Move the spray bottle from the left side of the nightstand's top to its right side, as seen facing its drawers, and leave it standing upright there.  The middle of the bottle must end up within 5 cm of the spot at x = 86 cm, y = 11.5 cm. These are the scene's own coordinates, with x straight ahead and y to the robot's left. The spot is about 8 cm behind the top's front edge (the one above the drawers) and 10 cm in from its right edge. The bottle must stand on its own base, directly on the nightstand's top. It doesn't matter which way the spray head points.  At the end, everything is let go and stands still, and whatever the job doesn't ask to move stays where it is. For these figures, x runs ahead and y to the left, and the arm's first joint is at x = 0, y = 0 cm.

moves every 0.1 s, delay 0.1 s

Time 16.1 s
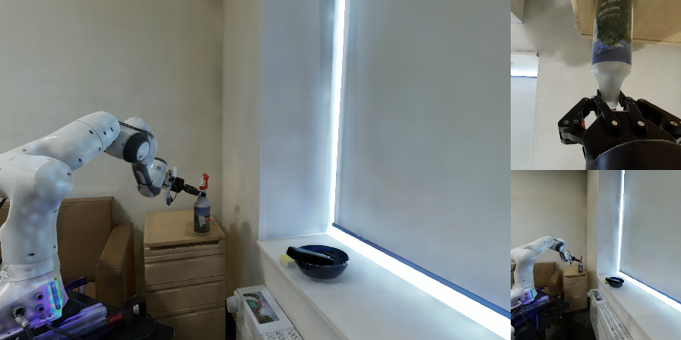C508 R435585637585540534463500593043e384511506

R499504499
R499504499
R499504499
R499504499
R499504499
R499504499
R499504499500500501540
R499504499500500501540
R499504499500500501540
R502500498500501500538
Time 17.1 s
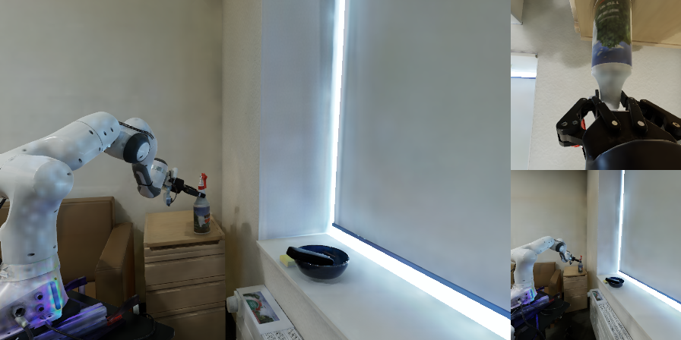C508 R434587637584541534462500593055e384511506

R503491499501501499530
R503486500501501499521
R502487500501501499512
R500490499
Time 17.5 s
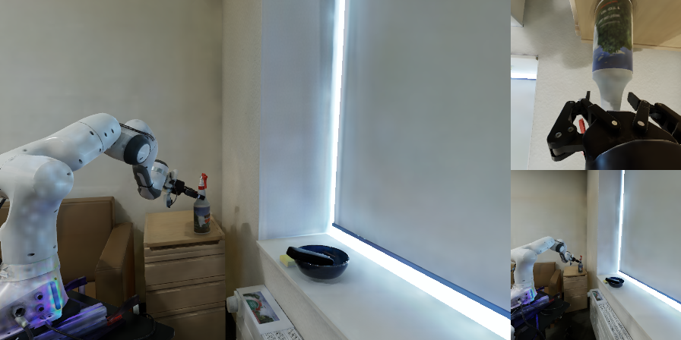C508 R435588637584541534462500593088e384512506

R499494498
R498497497
R498499496
R498500496
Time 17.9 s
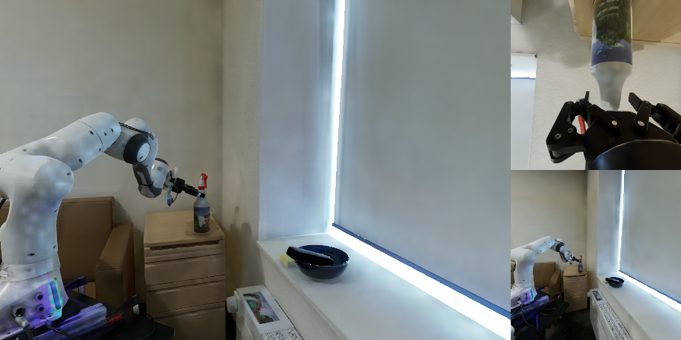C508 R436586638585541534463499593089e384512506

R498501496
R498500496
R499500497
R487493493
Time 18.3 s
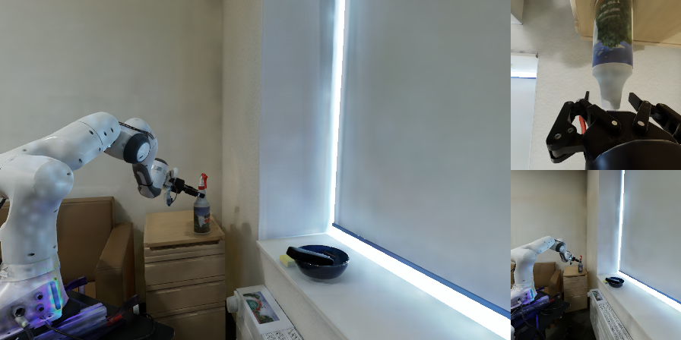C508 R435586637585541534463500593089e384511506

R474487489
R460477484
R450469480
R451460479
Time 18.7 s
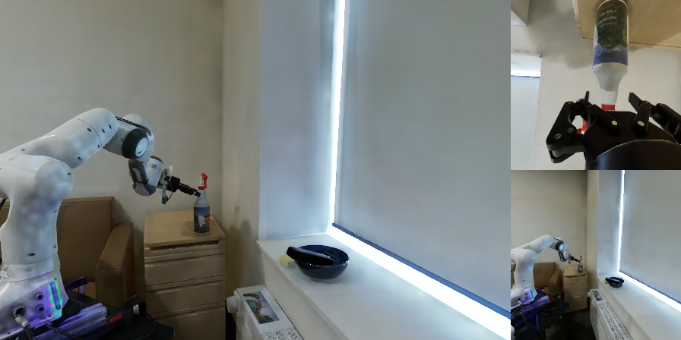C508 R428583635585541534463501593089e382506505

R457453479
R474465484
R489479489
R500494493
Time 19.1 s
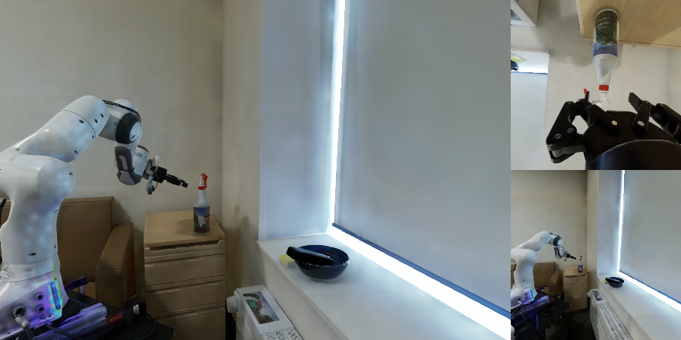C508 R415571630585540534463501593089e378495501

R504503497
R505506499
R503503501
R501501504
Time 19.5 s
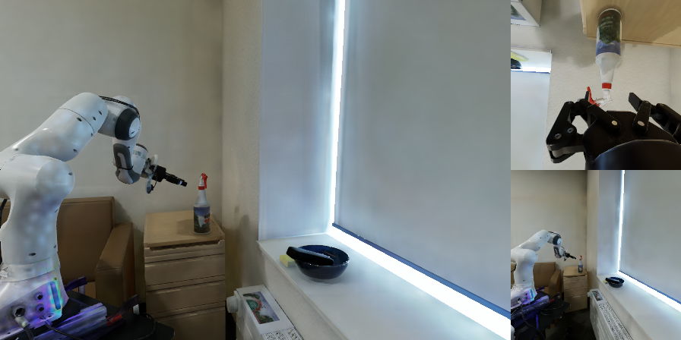C508 R416570628586540533464502593089e378492500

R498499505
R498499505
R498499505
R499499504
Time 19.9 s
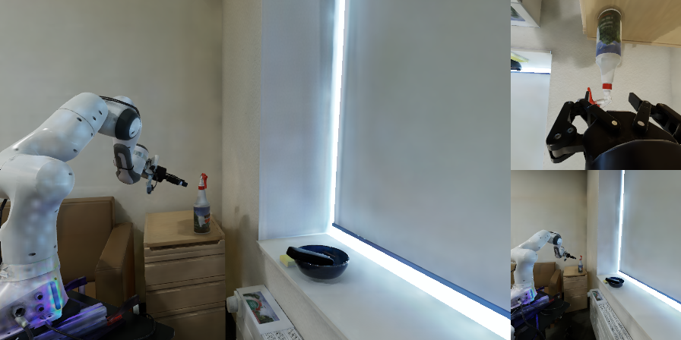C508 R416570628585540533463501593089e378492500

R499499504
R500499502
hold
hold
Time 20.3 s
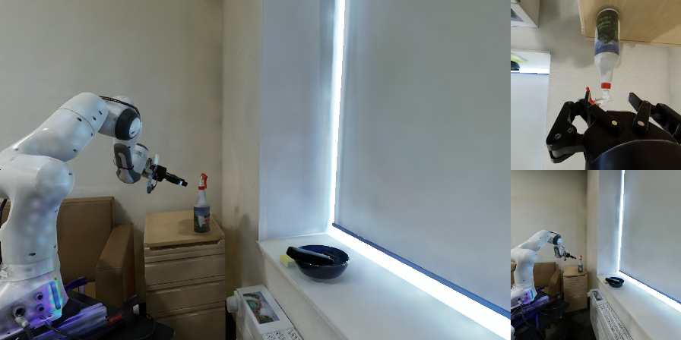C508 R416570629585541534463500593089e378492500

hold
hold
hold
hold
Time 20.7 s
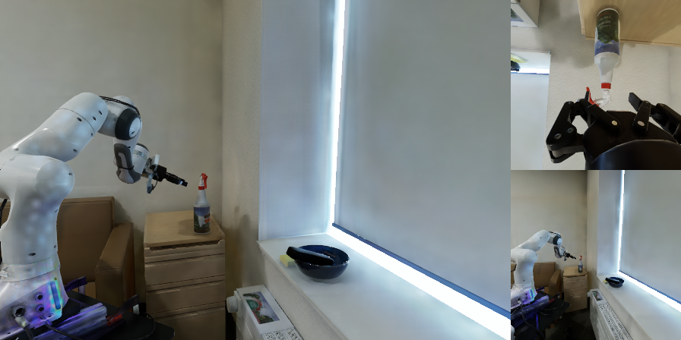C508 R416570629585541534463500593089e378492500

hold
hold
hold
hold
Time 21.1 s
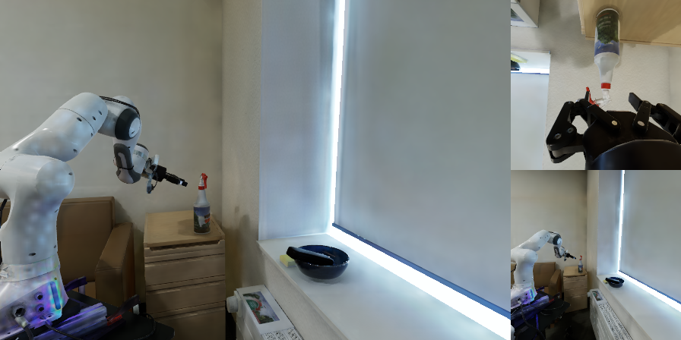C508 R416570629585541534463500593089e378492500

hold
hold
hold
hold
